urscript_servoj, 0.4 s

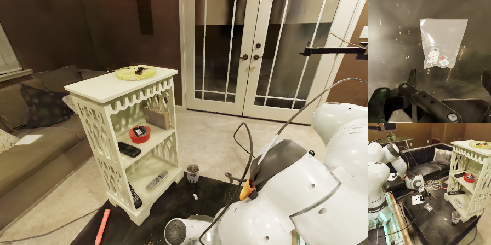R joints 69 79 -30 -106 36 160 101, 453 172 93, 8 -42 -91, 98 18 0, 88. Camera 254 561 963, 39 -76 -51, -90 -44 -3
servoj([1.2002, 1.3827, -0.5269, -1.8553, 0.6267, 2.7926, 1.7666])
rq_move(2)

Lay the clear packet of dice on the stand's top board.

servoj([1.1315, 1.4960, -0.4979, -1.7562, 0.6418, 2.8307, 1.7518])
rq_move(0)
